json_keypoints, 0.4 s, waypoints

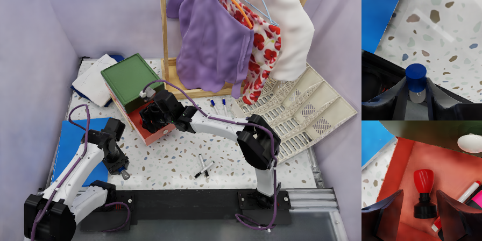R 299 155 132, 38 73 -57, 80 -57 -19, 53. L 113 255 82, 8 7 -99, 61 -80 -1, 26. Camera -157 31 973, 48 -1 -88, -1 -100 1
{"right": {"points": [252.9, 67.7, 199.5, 269.5, 176.1, 138.6, 328.0, 134.8, 124.7]}, "left": {"points": [104.0, 247.1, 200.9, 127.1, 236.9, 81.4, 99.3, 273.4, 81.7]}}

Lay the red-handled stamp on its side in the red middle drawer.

{"right": {"points": [243.5, 58.0, 277.4, 260.8, 165.4, 214.8, 319.5, 122.9, 201.5]}, "left": {"points": [103.9, 247.2, 200.9, 119.3, 247.3, 81.4, 107.1, 263.3, 81.6]}}
